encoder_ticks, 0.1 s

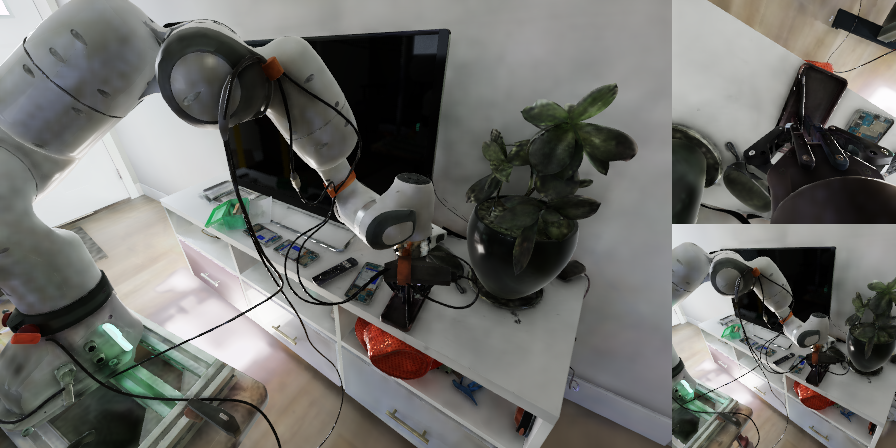R joints -49 57 6 -96 -13 155 -52, 473 -438 19, 0 0 -100, -30 95 0, 18. Camera -95 -589 631, 72 44 -54, 48 -87 -8
1488,2697,2122,959,1902,3810,1462,18

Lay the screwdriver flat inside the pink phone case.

1488,2695,2122,956,1902,3811,1462,22
